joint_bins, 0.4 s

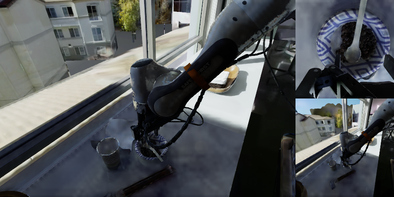R joints 8 29 8 -108 -8 137 43, 607 170 88, -1 -1 -100, 37 93 -1, 73. Camera 316 551 616, 50 -66 -56, -82 -57 -5

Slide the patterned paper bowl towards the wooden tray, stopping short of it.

128 144 125 128 126 144 127 212
